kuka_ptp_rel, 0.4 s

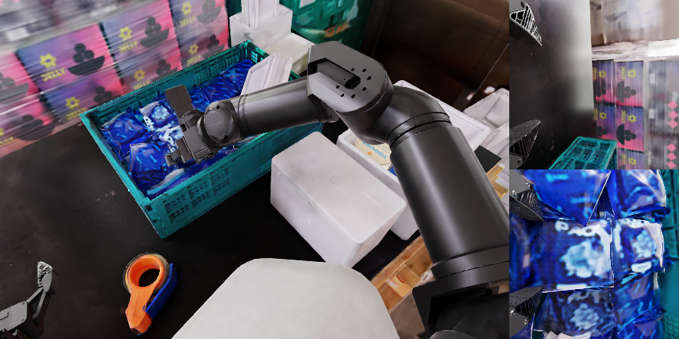R joints 75 -152 -50 -73 -146 12 -37, 678 -219 111, 57 -9 -82, -14 -99 1, 81. L joints -2 10 3 -121 9 44 -5, 592 237 154, 95 -13 -27, -14 -99 -1, 92. Camera 105 -3 804, 48 -37 -79, -61 -79 0

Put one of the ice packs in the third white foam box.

R: PTP_REL {A1 -10.77, A2 7.16, A3 -1.43, A4 -10.25, A5 -2.60, A6 5.28, A7 -5.90}
R: GRIP(39.6)
